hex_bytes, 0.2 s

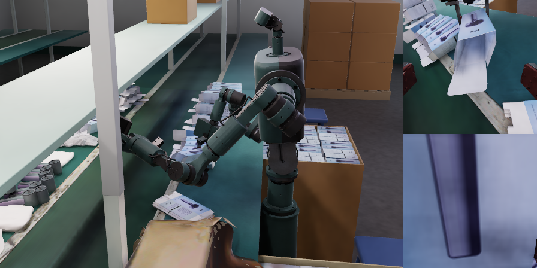R 6 756 1801, -30 95 -11, -66 -13 74, 59. L -139 681 1646, 54 44 72, 66 30 -69, 86. Camera 857, 0 34 94, 100 0 0

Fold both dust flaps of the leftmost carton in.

82B81C7F682D84E7425CB8048158D3800800800000
